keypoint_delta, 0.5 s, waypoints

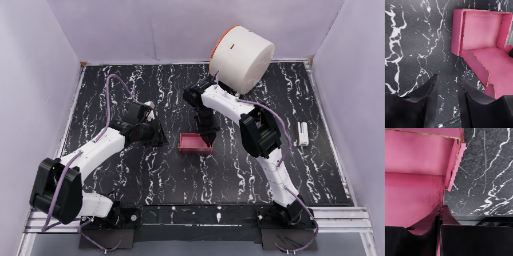R 57 902 465, 9 98 -18, 99 -7 13, 1. L -119 866 455, 40 81 43, 89 -46 4, 25. Camera 966, -1 86 51, 100 1 0

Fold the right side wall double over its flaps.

R504503507503490465494492464 L500500500504498500496502500
